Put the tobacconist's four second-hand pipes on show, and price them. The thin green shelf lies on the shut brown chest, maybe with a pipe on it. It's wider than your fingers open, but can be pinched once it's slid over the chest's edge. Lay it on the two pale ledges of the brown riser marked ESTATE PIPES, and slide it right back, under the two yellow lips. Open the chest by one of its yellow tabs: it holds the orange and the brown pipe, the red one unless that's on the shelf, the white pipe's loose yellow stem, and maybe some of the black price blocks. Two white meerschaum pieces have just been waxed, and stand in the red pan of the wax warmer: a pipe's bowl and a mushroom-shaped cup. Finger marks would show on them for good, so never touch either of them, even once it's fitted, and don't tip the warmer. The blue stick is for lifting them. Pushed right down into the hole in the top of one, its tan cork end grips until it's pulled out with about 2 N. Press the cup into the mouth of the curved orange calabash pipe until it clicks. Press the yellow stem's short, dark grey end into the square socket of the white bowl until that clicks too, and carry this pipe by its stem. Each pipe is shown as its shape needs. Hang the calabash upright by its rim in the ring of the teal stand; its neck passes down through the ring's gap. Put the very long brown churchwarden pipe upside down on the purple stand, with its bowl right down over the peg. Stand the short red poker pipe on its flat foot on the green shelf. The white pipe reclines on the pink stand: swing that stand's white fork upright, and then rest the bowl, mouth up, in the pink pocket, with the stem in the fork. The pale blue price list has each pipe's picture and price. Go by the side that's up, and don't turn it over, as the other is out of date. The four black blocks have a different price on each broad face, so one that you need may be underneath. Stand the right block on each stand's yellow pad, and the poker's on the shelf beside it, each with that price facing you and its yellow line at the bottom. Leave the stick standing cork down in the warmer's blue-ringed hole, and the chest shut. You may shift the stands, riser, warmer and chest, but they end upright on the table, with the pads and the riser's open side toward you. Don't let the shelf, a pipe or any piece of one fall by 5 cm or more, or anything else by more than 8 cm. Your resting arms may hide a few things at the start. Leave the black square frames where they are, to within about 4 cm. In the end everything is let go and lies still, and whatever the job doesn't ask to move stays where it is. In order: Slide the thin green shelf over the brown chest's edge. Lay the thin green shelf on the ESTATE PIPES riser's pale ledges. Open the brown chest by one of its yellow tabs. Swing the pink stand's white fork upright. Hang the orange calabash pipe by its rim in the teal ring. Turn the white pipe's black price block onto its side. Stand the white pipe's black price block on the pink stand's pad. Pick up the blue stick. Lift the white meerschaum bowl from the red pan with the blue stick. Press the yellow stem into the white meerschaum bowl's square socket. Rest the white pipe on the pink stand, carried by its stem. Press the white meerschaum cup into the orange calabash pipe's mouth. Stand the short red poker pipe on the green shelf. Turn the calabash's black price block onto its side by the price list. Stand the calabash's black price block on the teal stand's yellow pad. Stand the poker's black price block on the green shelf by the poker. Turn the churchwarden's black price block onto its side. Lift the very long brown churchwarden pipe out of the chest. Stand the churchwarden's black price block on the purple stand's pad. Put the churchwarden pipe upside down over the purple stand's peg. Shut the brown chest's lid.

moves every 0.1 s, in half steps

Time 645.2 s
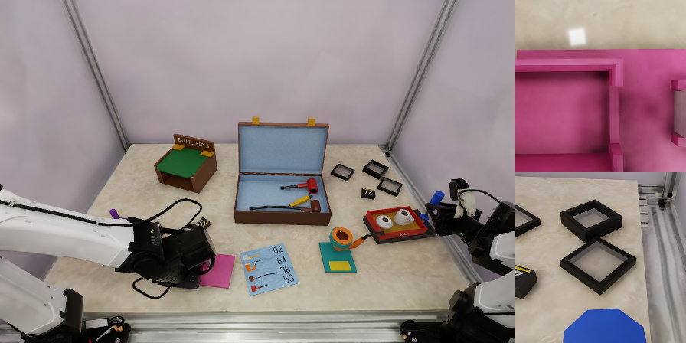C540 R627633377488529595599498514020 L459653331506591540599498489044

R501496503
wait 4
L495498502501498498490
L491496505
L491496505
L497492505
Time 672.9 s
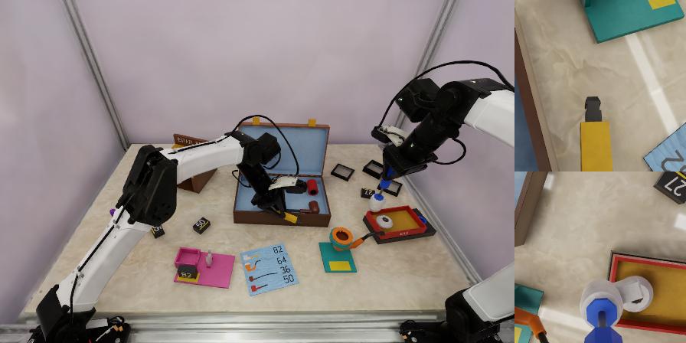C540 R581602371490596527592499538020 L518639367556575465463485408014

R421466461500446500490 L470484425503564481490
R422468459500446500490 L472490435503562477490
R422472459500444500490 L473502438502562474490
R421476457500444500490 L472512435498560472490
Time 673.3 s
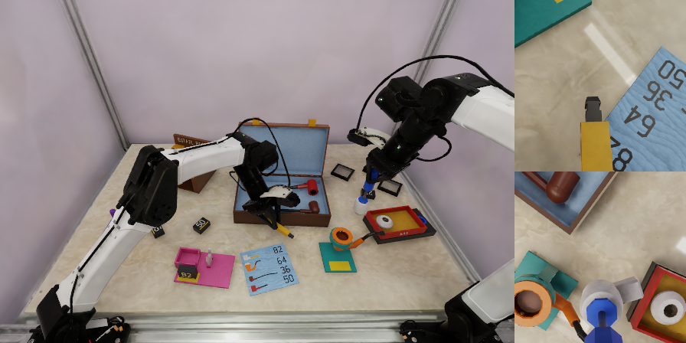C540 R570600366485596523580498559020 L513639358548574453441487420014

R424480456502444501490 L473522433494558472490
R424482451502446501490 L475528434492554471490
R426486450502446501490 L486542437491544473490
R425488449501446503490 L493562438489534477490
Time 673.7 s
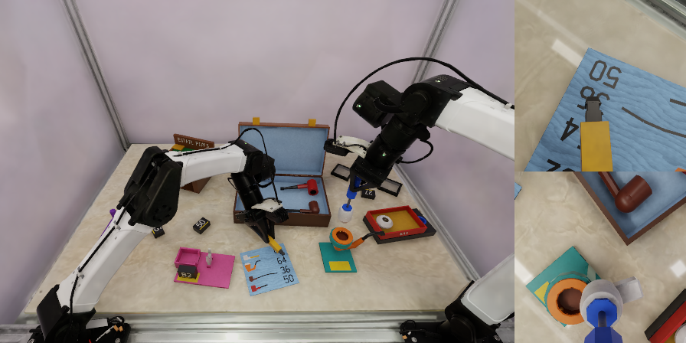C540 R556600359480596517558498582020 L507644348539568438421490439014

R427494449503444504490 L506572447490522484490
R426496446503444504490 L519574461496512485490
R427500444504444506490 L528552485502506483490
R425506443504444506490 L525538499501502485490
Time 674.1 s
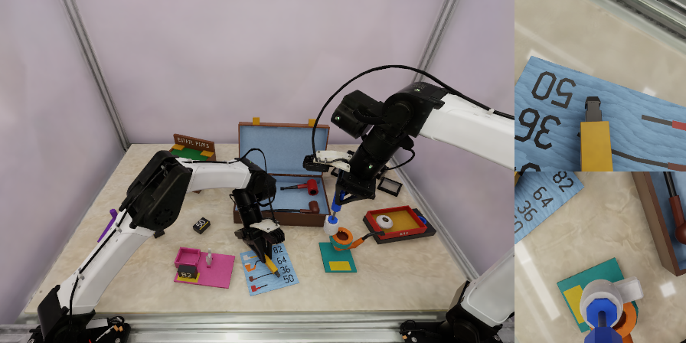C540 R545602350477597510533498594020 L506652340534566433417488446014

R428514442504446506490 L524518510501500485490
R433522438502446505490 L521514512500498487490
R453518455500460504490 L519514512500498487490
R457516452499462506490 L519514512499498488490
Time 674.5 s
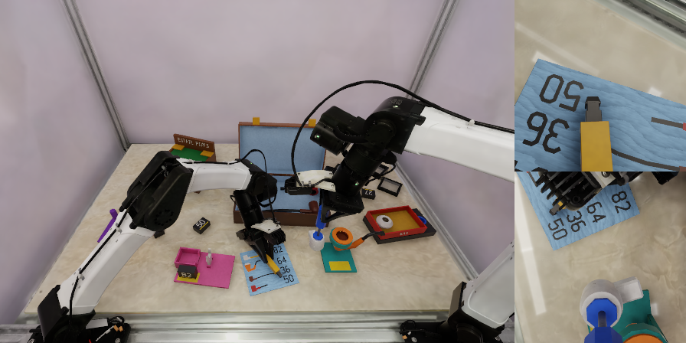C540 R536606342475597504509499600020 L508652340536565433417491446014

R457516447501460507490 L513514509498500490490
R464512451501466507490 L508514506498500495490
R460516440499462506490 L505506507
R461518438499460506490 L505496507
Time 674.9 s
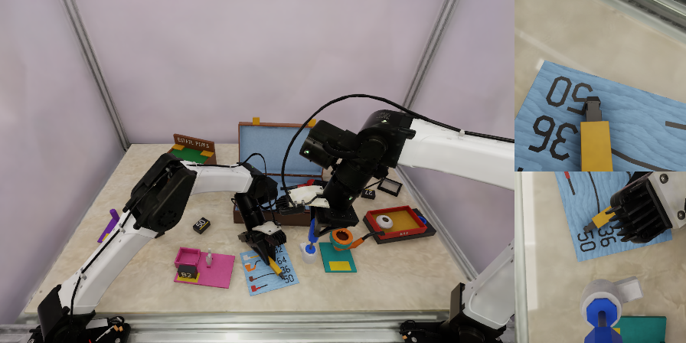C540 R531610334474597499491498600020 L509654340538563432416492446014

R469514449500468504490 L503496508
R471522446498466504490
R476522453497472505490
R478524454497472505490 L496502498
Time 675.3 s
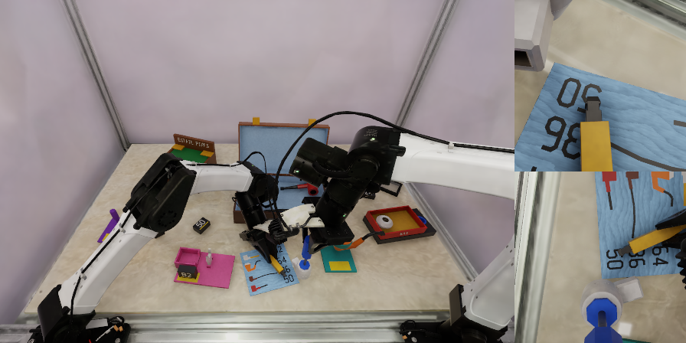C540 R528614328475597495477499597020 L510654341539563433416494446014

R482518460497478505490 L496502498
R485516472499484506490 L496502498
R490516484499490506490 L496502498
R495518488497494505490 L496502498
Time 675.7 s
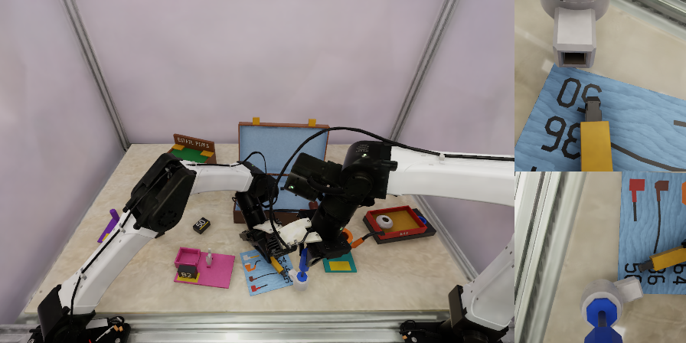C540 R527619323476597492468499595020 L510654341539563433416494446014

R495512488497496505490 L496502498
R492508489497496505490 L496502500
R492506489497496505490 L496502500
R495508488497496505490 L496502498
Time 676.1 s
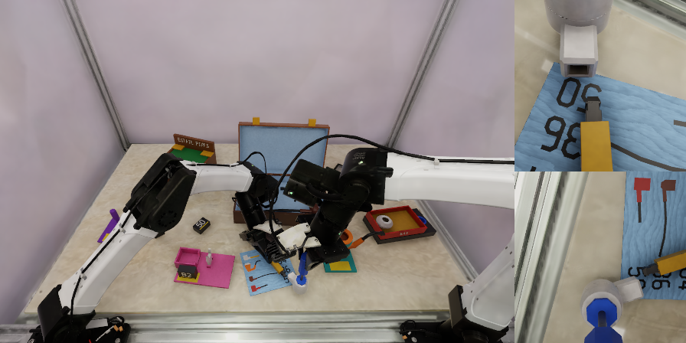C540 R527622323476597492467499594020 L510654341539563433416494446014

R496510489 L496502498
R496504489 L496500498
R494496490
R494492490
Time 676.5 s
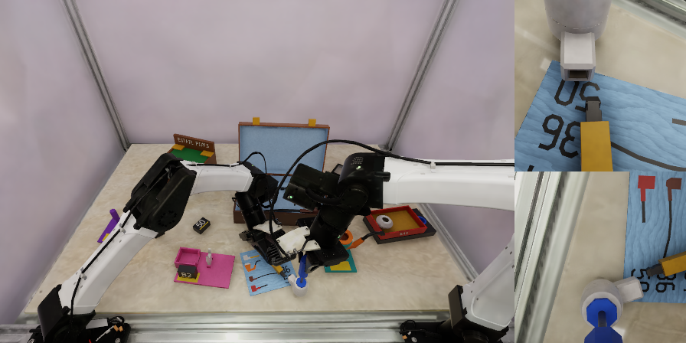C540 R527624322476597492466500594020 L510654341538563433416494446014

R495492491
R496492489
R498492490
R497492492
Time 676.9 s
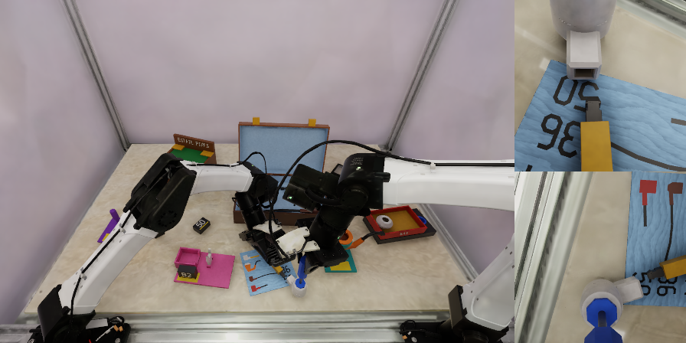C540 R526624322475597491466500594020 L510654341538564433416493446014

R498492495
R499492497
R501492498
R501494498
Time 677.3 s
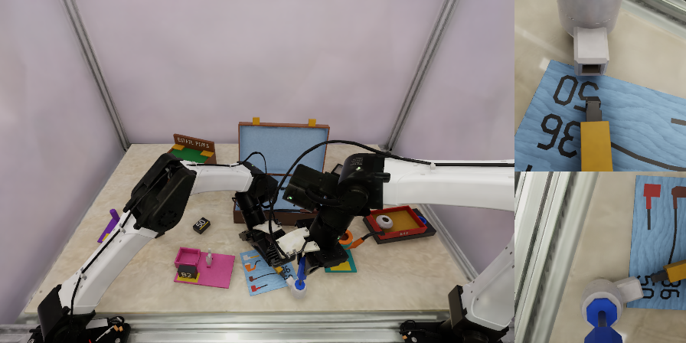C540 R526624321475596490465501594020 L510654341538564433416493446014

R500494500
R500494500
R502494501
R502494501
R502494501
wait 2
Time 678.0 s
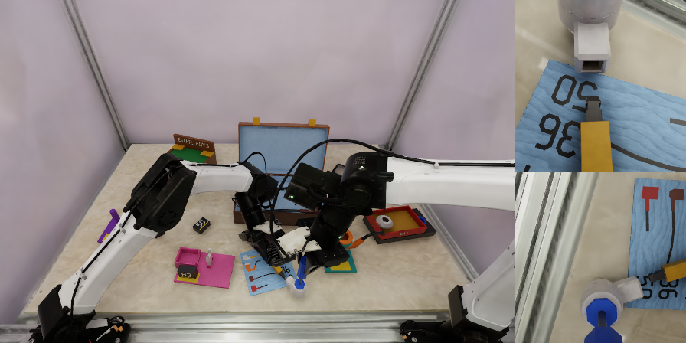C540 R526623321474596490465500594020 L509654341538564433416493446014

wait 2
R502506501 L503498499
R503512499 L504498497
R503516499 L504498496
R502518501 L506498496
R496514503 L507498499
R494510504 L508498497
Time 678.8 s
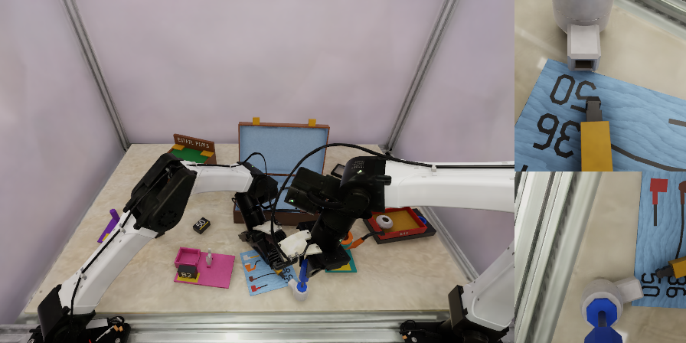C540 R527625321475596490465501594020 L509654341538563433416492446014

R498514504503500499490 L508498497
R504516502502500496490 L508498497
R506520501501500494490 L508496497
R508520502501500494490 L508496497
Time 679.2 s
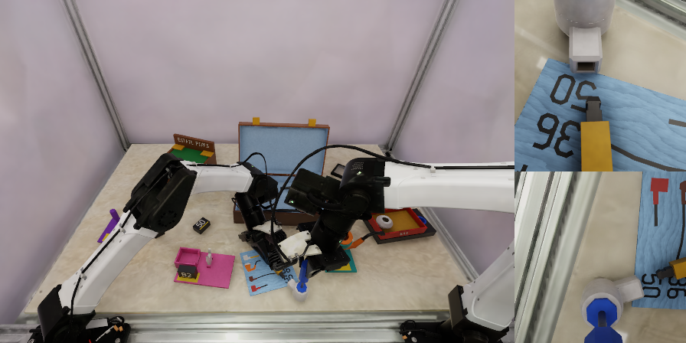C540 R527626321475596490465501594020 L509654341538563433417491445014

R511524501500500491490 L508498497
R516528499499500488490 L508498497
R516530499500502487490 L507498499
R516530499500502487490 L507498499
R516530499500502487490 L504496500
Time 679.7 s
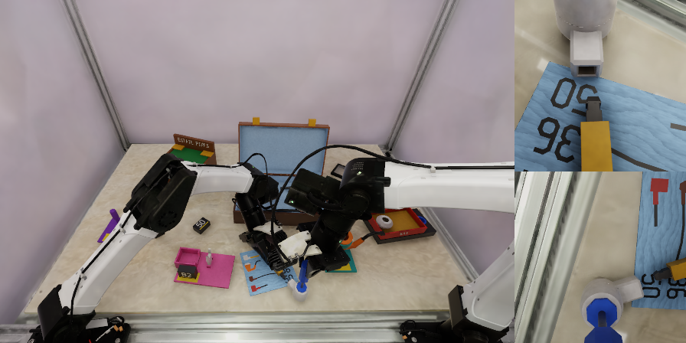C540 R527626321475596490465501594020 L510654340538563432417492445014

R516530499500502487490 L504498502
R516530499500502487490
R516528499499502488490
R516528499499502488490 L501498503
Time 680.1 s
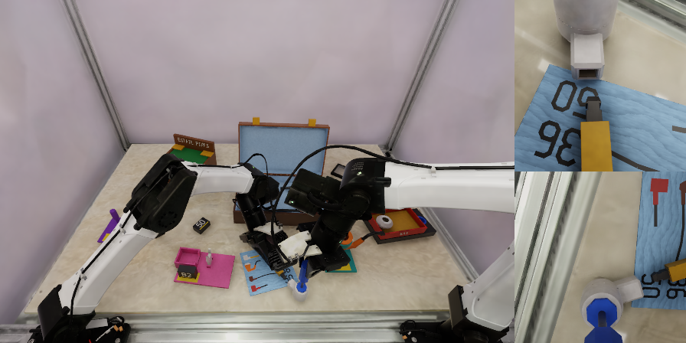C540 R527626321475596490465501594020 L510654340538563432416492446014

R516528499499502488490 L501498503
R516528499500502487490 L501498503
R515528501498502486490
R516528499498502486490 L499498502
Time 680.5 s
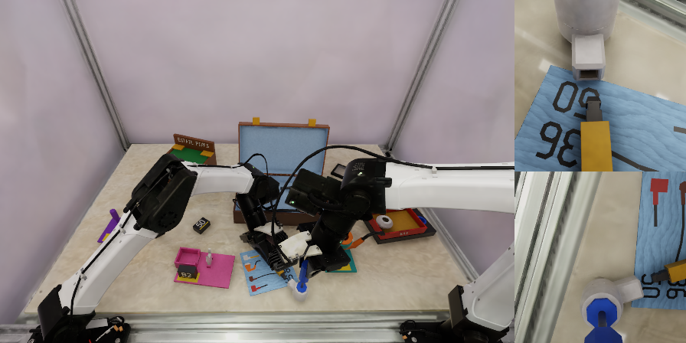C540 R527626320475596490465501594020 L510654340538563433416493446014

R516528499497502487490 L498498504
R515528501497502487490 L498498504
R515528501500502487490
R516528499500502487490 L503496499
R515528501498502486490 L507494495
R516528499497502487490 L509494491
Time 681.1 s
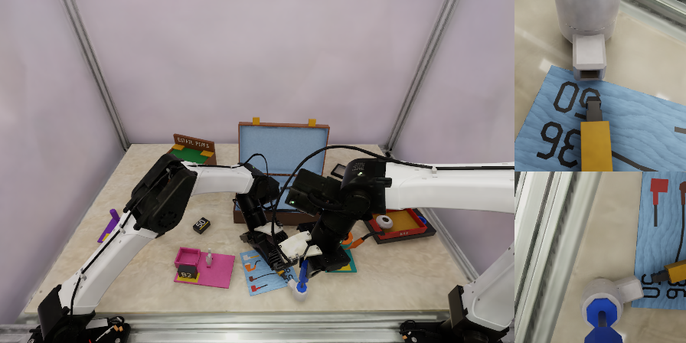C540 R527626320475596490465501594020 L511654340538563433417493445014

R516528499497502487490 L508494493
R516528499498502486490 L505494494
R515528501500502487490 L503494495
R515528501500502487490 L499494497
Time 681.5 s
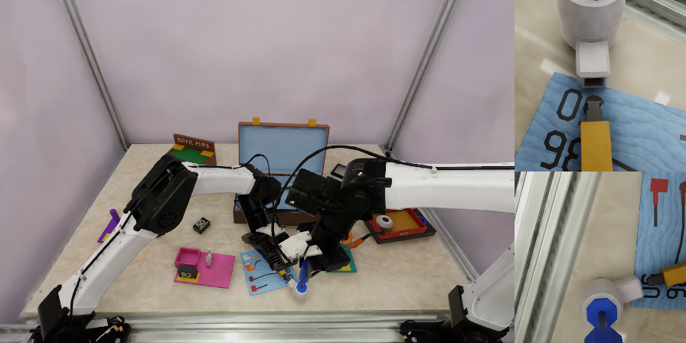C540 R527626320475596490465501594020 L512654339538564433416493446014

R515528501498502486490 L499494497
R516528499497502487490 L499494497
R516528499497502487490 L499494497
R516528499498502486490 L499494497
R515528501498502486490 L499496497
R515528501498502486490 L499498497
R515528501500502487490
R515528501500502487490
R515528501498502486490
R516528499497502487490
R516528499497502487490
R515528501498502486490
R515528501500502487490
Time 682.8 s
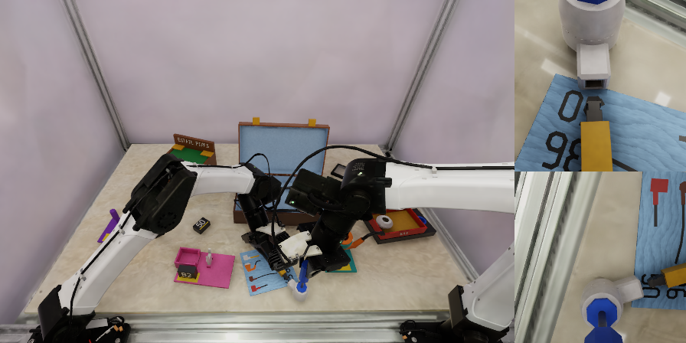C540 R527626320475596490465501594020 L512654339538564433416494446013

R515528501498502486490 L500500496
R515528501498502486490 L502500496
R516528499497502487490 L504500493
R515528501498502486490 L507500490
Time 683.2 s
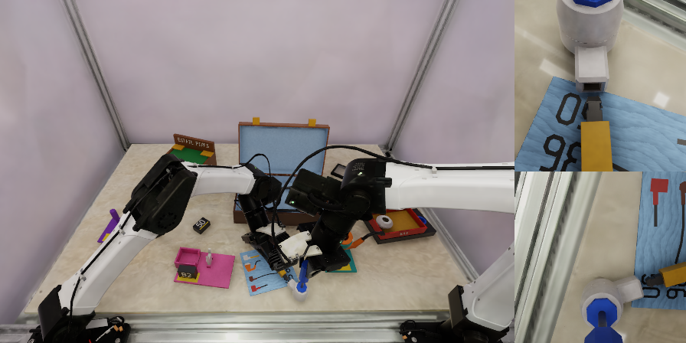C540 R527626320475596490465501594020 L512654339538564433416493446013

R515528501500502487490 L507500490
R515528501500502487490 L509498491
R515528501498502486490 L510498494
R516528499497502487490 L511496496
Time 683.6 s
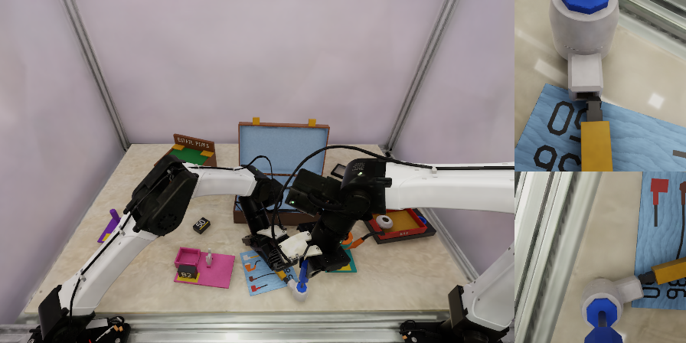C540 R527626320475596490465501594020 L512654337537564432417491446013

R516528499497502487490 L514496494503500495490
R515528501498502486490 L516496490503500495490
R515528501500502487490 L515496492504500493490
R515528501500502487490 L515496492504502493490
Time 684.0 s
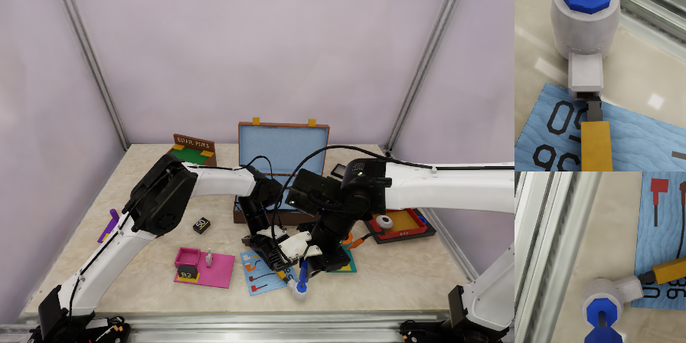C540 R527626320475596490465501594020 L512654337537564433417490444013

R515528501498502486490 L517496493502502492490
R516528499497502487490 L517496493502504492490
R516528499497502487490 L517496493502504492490
R515528501500502487490 L517496493502504492490
R515528501500502487490 L515496492501502494490
R515528501500502487490 L514496494501502494490
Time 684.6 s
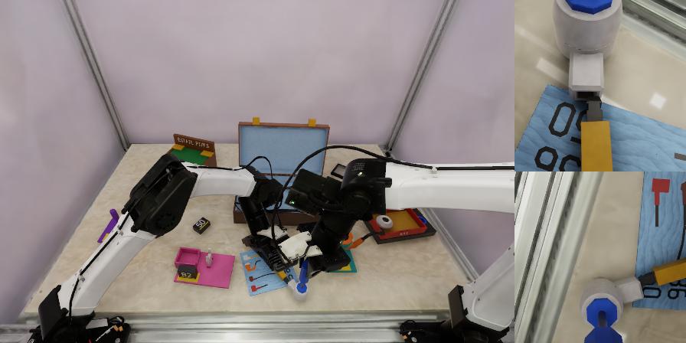C540 R527626320475596490465501594020 L512654337538564433417491445013

R515528501497502487490 L512496495501502494490
R513528502499502488490 L509496495
R512528504499502488490 L505496498
R511528505501502489490 L504496500
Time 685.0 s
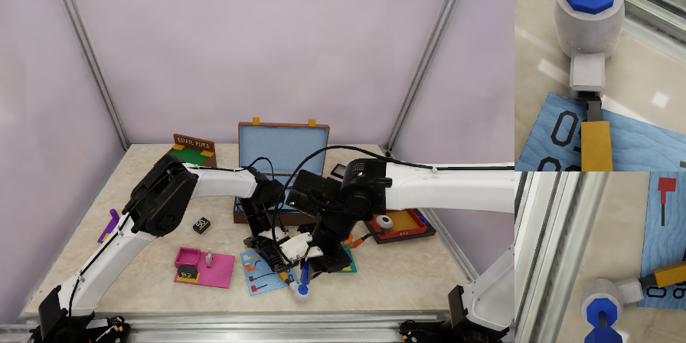C540 R528626319476596489464502593020 L513654336538564433417492445013

R511528505501502489490 L504496500
R511528505501502489490 L504496500
R511528505501502489490 L504496500
R511528505501502489490 L504496500
R511528505501502489490 L503496499
R511528505501502489490 L503496499
R511528505501502489490 L501496498
R510528507501502489490 L490502506
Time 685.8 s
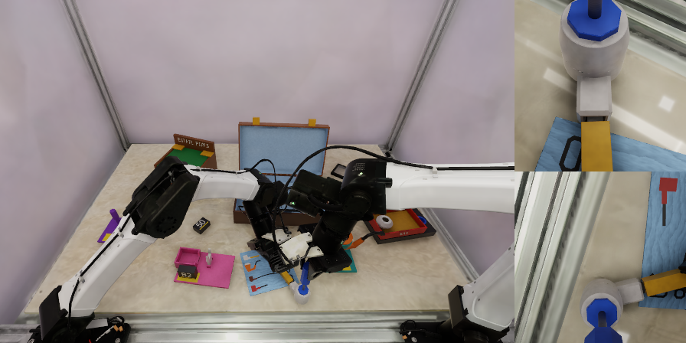C540 R528626319476596488464502593020 L516654334539563433415496447013

R510528507501502489490 L484502514499496506490
R510528507501502489490 L484502514499496506490
R510528507501502489490 L483502512499496506490
R510528507501502489490 L489500504497498505490
R510528507501502489490 L493498496497498505490
R510528507501502489490 L496496494496498504490
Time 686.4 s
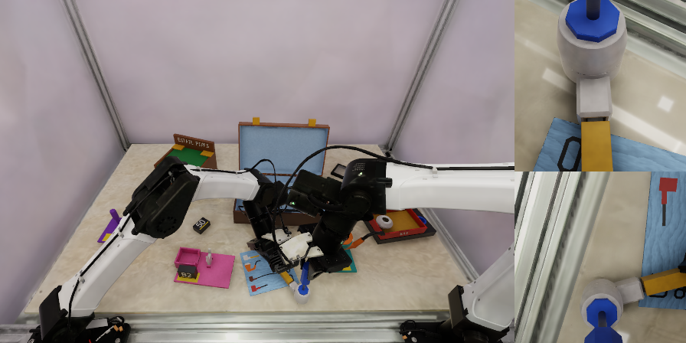C540 R528626319476596488464502593020 L516654334539563432415495447013

R510528507501502489490 L498496490495500502490
R510528507501502489490 L500494487495500502490
R510528507501502489490 L501492485493500501490
R510528507501502489490 L500492487493500501490
R510528507501502489490 L499492488493500501490
R510528507501502489490 L496494494495498502490
R510528507501502489490 L494496499496498503490
R510528507501502489490 L493498501
R510528507501502489490 L492500503498498504490
R510528507501502489490 L491502505500498504490
R510528507501502489490 L491502505
R510528507501502489490 L491502505
R510528507501502489490 L491502505
R510528507501502489490 L491502505
R510528507501502489490 L491502505
R510528507501502489490 L491502505
R510528507501502489490 L491502505
R510528507501502489490 L491502505
R510528507501502489490 L492502503
R513528506501502489490 L494502504
R513528506502502487490 L495502502
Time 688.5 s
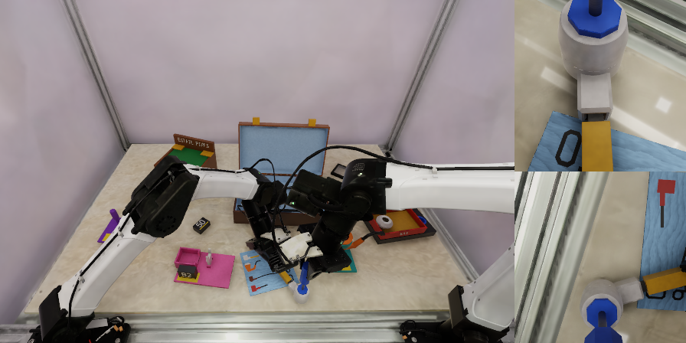C540 R527626319475596489464502593020 L515654335539563432416494446013

R513528506501502489490
R513528506501502489490
R513528506501502489490
R513528506502502487490
R513528506502502487490
R513528506501502489490
R513528506501502489490
R513528506502502487490 L503502495
R513528504500502487490 L506502492
R513528506502502487490 L510500485
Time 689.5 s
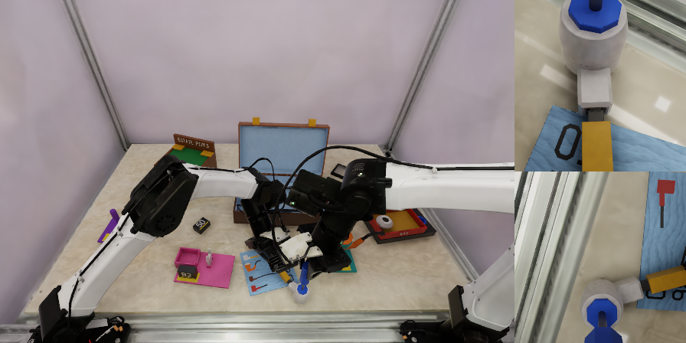C540 R527626320475596489464502593020 L514653335539563433416493445013

R513528506501502489490 L514498476498502499490
R513528506501502489490 L519496471496504498490
R513528506500502487490 L521492466494506495490
R513528506502502487490 L522490464492506494490
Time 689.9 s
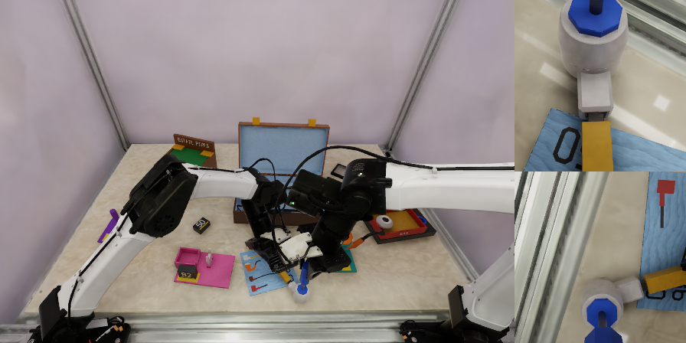C540 R527626320475596489464502593020 L514653335539564433417493445013

R513528506502502487490 L523488462490506493490
R513528506502502487490 L523488462490506493490
R513528506500502487490 L523490462490506493490
R513528506502502487490 L518492473494504495490
R513528506502502487490 L514496480496504496490
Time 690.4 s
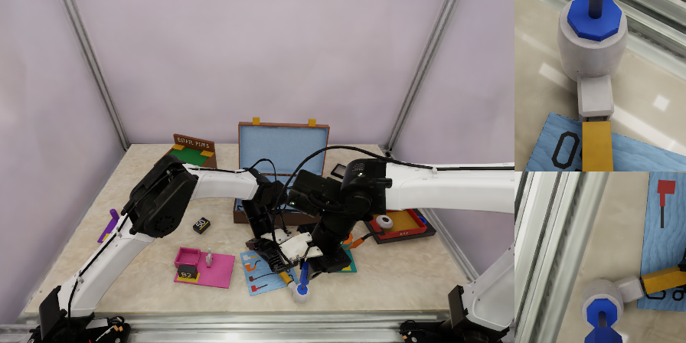C540 R527626319475596489464502593020 L515653334538564433417493445013

R513528506502502487490 L512496488496502496490
R513528506502502487490 L511498487496502496490
R513528506502502487490 L511500492497502496490
R513528506502502487490 L506502496499502497490
R513528506502502487490 L504504502501500498490
R513528506502502487490 L503506504
R513528506502502487490 L503506504503500499490
R513528506502502487490 L504506506
R513528506500502487490 L502506505
R513528506500502487490 L502506505
R513528506502502487490 L503506504
R513526506501502489490 L503506504
R513528506500502487490 L503506504
R513528506500502487490 L503506504
R513526506502502487490 L503506504
R513528506502502487490 L503506504
R513528506500502487490 L503506504
R513528506500502487490 L503506504
R513528506502502487490 L503506504
R513528506502502487490 L503504504
R513526506502502487490 L503504504
R515530505500502487490 L502506501497498492490
R517530506500502487490 L500508500494496486490
R516532508503502486490 L504504491492496485490
R515532510503504486490 L512502481491498487490
R512532512504504488490 L514496476491502491490
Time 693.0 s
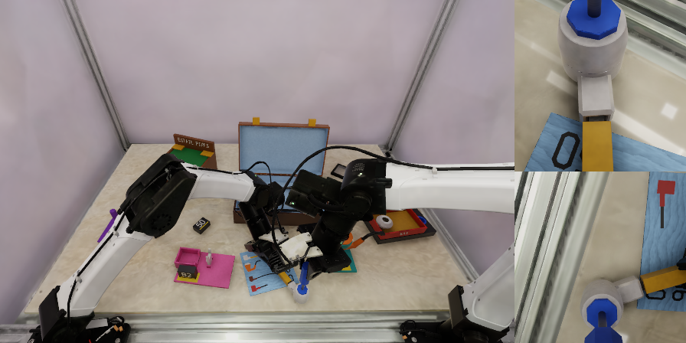C540 R527626319475596489464502593020 L515654334542561433417496444013

R510532516505504489490 L517492475491502491490
R506530519507504490490 L517490470488504492490
R505530521507504490490 L519488467487504491490
R505530521507504490490 L518488469487504491490
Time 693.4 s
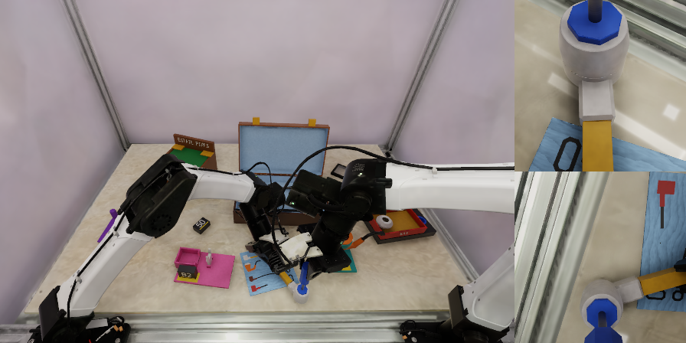C540 R527626319475596489464502593020 L515654333543560433417497444013

R505530521507504490490 L515488470488502492490
R505530521507504490490 L515488470488502492490
R505530521507504490490 L515488470486502493490
R509530518505504489490 L511492478489502495490
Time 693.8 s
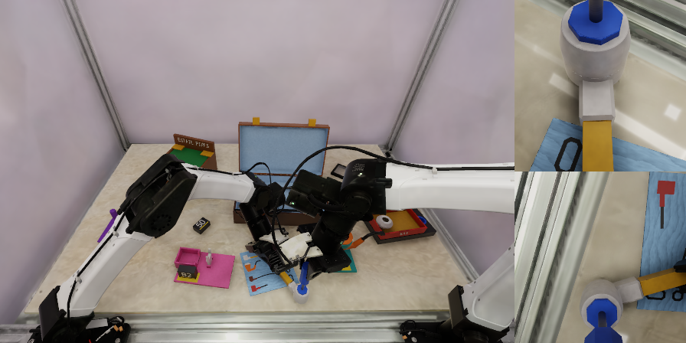C540 R527626319475596489464502593020 L515654334543560433417497444013

R512532512504504487490 L508494484491500496490
R514532512503504486490 L505496489493500496490
R515532510503504486490 L503498495494500499490
R516532508503502486490 L499500497496498500490
R517530506501502485490 L498500504497498501490
R517530506500502487490 L497502505
R517530506501502485490 L496502507
R517530506501502485490 L496502509499498502490
R517530506500502487490 L496502509
R517530506500502487490 L495502506
R517530506501502485490 L495504506
R517530506501502485490 L495502506
R517530506501502485490 L496504504
R517530506500502487490 L496502504
R517530506500502487490 L496502503
R517530506501502485490 L496502503
R517530506501502485490 L496502503
R517530506501502485490 L496502503
R517530506500502487490 L496502503
R517530506500502487490 L496502503
R517530506501502485490 L496502503
R517530506501502485490 L496502503
R517530506500502487490 L498504504
R517530506500502487490 L499504502
R517530506501502485490 L499504502
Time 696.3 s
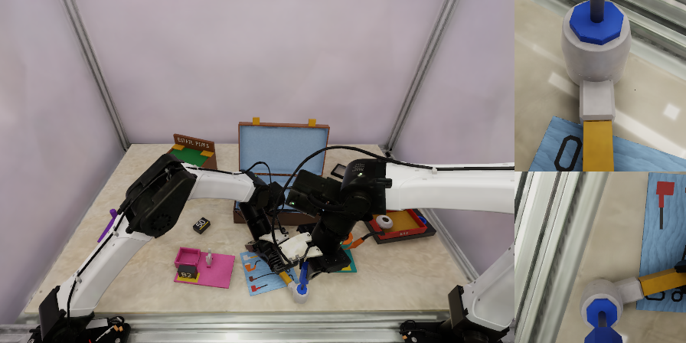C540 R527626320475596489464502593020 L515654334543561433417497444013

R517530506501502485490 L499504502
R518530504501502485490
R518530504501502485490 L500504500500500500517
R518530504501502485490 L500504500500500500517
R518530504501502485490 L502504501500500500516
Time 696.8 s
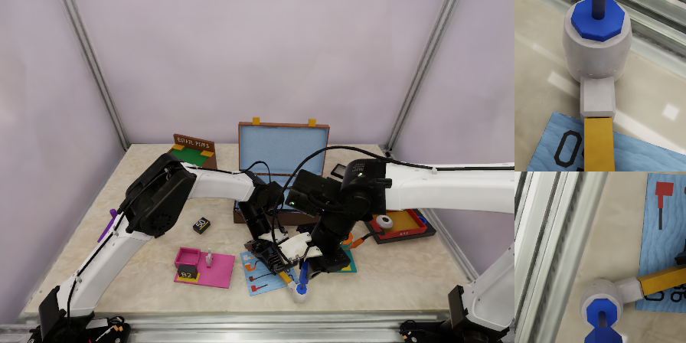C540 R527626320475596489464501593020 L514654335543561433418496443028

R520530505501502485490 L503504499
R520530505501502485490 L505504494
R518530504501502485490 L504504491
R518530504501502485490 L504502491
R520530505501502485490 L504502493
R520530505501502485490 L503500495
R520530505501502485490 L503500495
R518530504501502485490 L502502496
R518530504501502485490 L502502496
R518530504501502485490 L502502496
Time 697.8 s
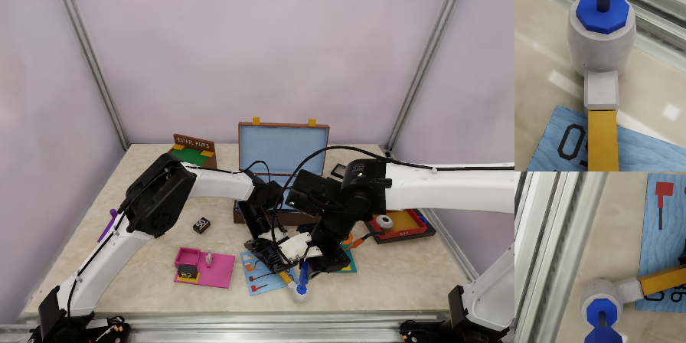C540 R527626320475596489464501593020 L514654335543561433418496443029

R520530505501502485490
R520530505501502485490
R518530504501502485490
R520530505501502485490
R520530505501502485490
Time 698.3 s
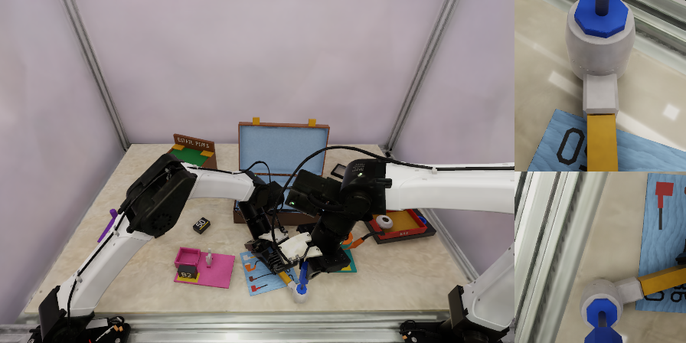C540 R527626320475596489464501593020 L515654335543561433418496443029

R520530505501502485490
R520530505501502485490 L485472508496498503500
R518530504501502485490 L468442515494498508500
R518530504501502485490 L463422526489490517500
